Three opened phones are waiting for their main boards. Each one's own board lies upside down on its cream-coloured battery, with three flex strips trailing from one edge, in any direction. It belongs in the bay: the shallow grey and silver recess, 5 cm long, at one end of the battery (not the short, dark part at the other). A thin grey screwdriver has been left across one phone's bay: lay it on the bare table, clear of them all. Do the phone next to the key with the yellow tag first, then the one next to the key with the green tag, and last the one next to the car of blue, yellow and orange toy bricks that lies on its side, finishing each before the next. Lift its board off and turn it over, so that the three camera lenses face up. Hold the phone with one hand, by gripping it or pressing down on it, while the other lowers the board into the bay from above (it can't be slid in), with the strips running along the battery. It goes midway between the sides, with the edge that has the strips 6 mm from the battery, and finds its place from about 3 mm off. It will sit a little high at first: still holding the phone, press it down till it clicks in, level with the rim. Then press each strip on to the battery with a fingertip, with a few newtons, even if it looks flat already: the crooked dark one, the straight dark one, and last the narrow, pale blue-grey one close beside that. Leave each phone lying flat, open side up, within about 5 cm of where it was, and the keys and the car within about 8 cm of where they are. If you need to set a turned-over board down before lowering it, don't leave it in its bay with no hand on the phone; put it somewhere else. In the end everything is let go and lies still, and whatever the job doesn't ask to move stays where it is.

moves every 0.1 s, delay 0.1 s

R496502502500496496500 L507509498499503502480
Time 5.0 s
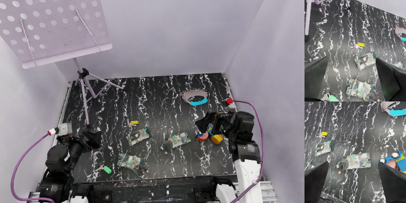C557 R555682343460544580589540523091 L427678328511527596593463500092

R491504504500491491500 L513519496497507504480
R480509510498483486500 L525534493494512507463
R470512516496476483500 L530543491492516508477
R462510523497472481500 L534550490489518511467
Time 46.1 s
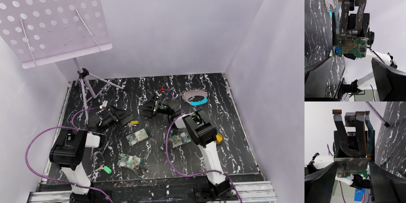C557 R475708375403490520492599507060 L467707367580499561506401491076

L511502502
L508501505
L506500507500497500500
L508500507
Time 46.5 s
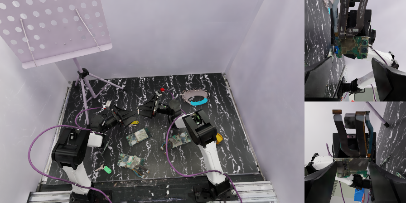C557 R475708375403490520492599507060 L471707367581499559506401491076

L508500506
L507501505
L507501505
L504500505
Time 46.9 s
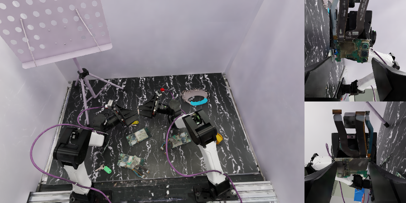C557 R475708375403490520492599507060 L473707368581499559506401491076

L503500504
L500500504
L500500503
L500500503
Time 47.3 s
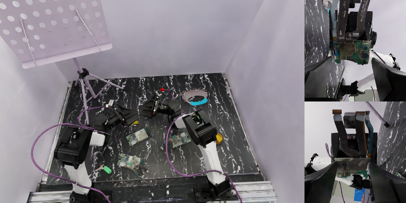C557 R475708375403490520492599507060 L474707368581499559506401491076

L500499503
L500499502
hold
hold
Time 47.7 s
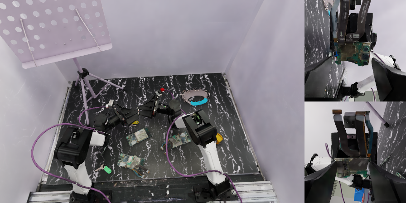C557 R475708375403490520492599507060 L474708369580499560506401491076

hold
hold
hold
L500499500501500500495
L500499500501500500495
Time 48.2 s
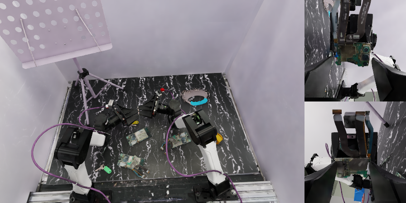C557 R475708375403490520492599507060 L474708369579499561506401491076

L500500500501500500490
L500500499501500500490
L500500500501500500490
L500500500501500500490
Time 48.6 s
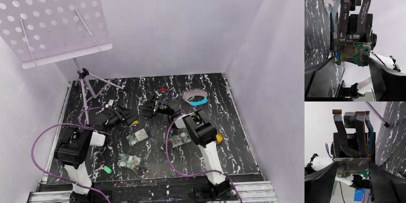C557 R475708375403490520492599507060 L474708369579499561506401491064

L500500500501500500490
L500499499501500500490
L500499499501500500495
L500499499501500500495
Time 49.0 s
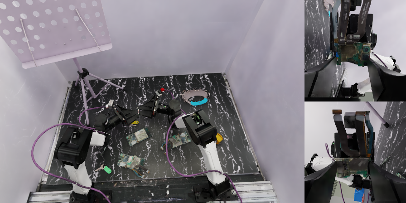C557 R475708375403490521492599508060 L474708369579500561506401491060

L500499500501500500495
L500499500501500500505
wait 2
R500501500499500500525
R500501500499500500525
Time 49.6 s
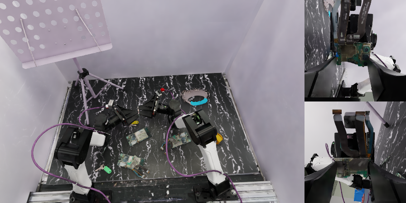C557 R475708375403490521492599508062 L474708369579499561506401491060

R500501500499500500520
hold
L500502500
L500502500
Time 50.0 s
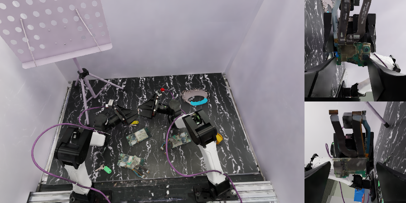C557 R475708375403490521492599508084 L474707369579498561506401490060

L500502500
R509501501 L499502500
R518502502 L498502499
R528505501491504497500 L490502498
R534506499483508494500 L482501497499500501500
R531505495473511490500 L478503493503500511500
R525497494468514488500 L475505488506499521500
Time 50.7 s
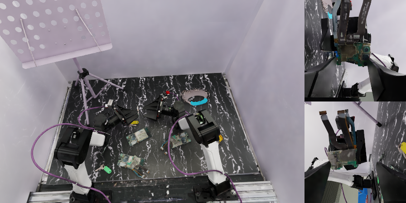C557 R483714376404498527497600495084 L472707369579499562507401489060

R520497495466517485500 L479505480510502532500
R521509494462518482500 L484505474513505540500
R522524492459519479500 L486517472512509545500
R523535488457518476500 L486529472509511548500
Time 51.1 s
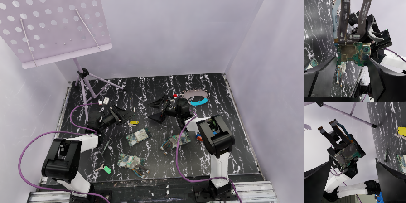C557 R489710374410520539507594468084 L467704366577512563533409477060

R522541483456517472505 L487534474508514549500
R520540480457515470505 L489533472508517549500
R516533481460513468505 L490531469508521548500
R512525479462509467500 L490528468508524546500
